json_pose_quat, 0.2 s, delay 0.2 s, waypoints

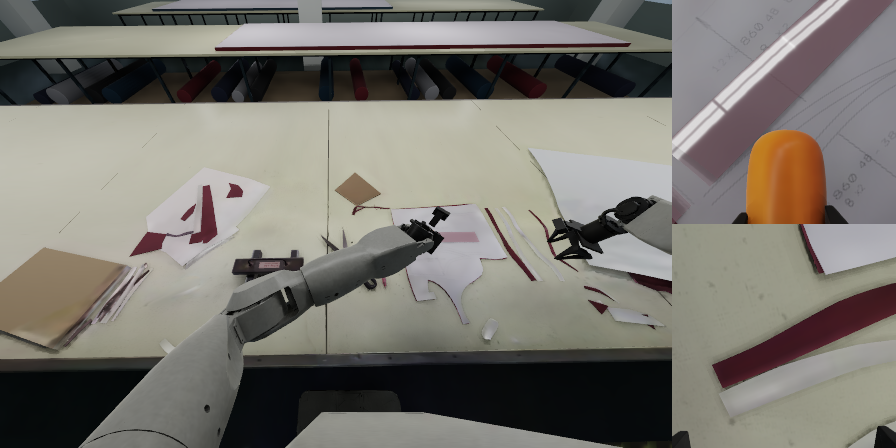R 551 -682 145, 7 25 -96, 97 -25 1, 65. L 600 -259 148, 50 -50 -71, -71 -70 -1, 26. Base. Head 0 51. Camera 158 60 772, 63 0 -78, 0 -100 0
{"right": {"position": [0.551, -0.682, 0.145], "rotation": [0.078, -0.784, -0.606, -0.108], "gripper": 0.065}, "left": {"position": [0.600, -0.259, 0.148], "rotation": [0.141, 0.852, -0.361, 0.352], "gripper": 0.026}, "base": [0.000, 0.000, 0.000], "head": [0.000, 0.892]}

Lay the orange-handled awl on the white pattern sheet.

{"right": {"position": [0.551, -0.682, 0.146], "rotation": [0.072, -0.785, -0.605, -0.115], "gripper": 0.067}, "left": {"position": [0.599, -0.260, 0.148], "rotation": [0.147, 0.850, -0.366, 0.349], "gripper": 0.000}, "base": [0.000, -0.020, 0.000]}
